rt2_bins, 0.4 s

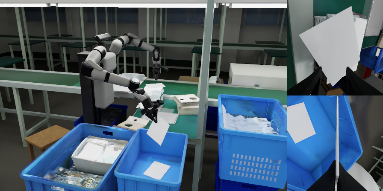R 530 -418 183, 53 -25 -81, 74 -34 58, 2. L 278 430 179, 16 -58 -80, 14 -79 60, 36. Camera 898 -1663 812, -31 89 -34, 94 33 0

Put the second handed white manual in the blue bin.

0 128 128 128 128 128 128 255 126 133 125 130 134 130 151
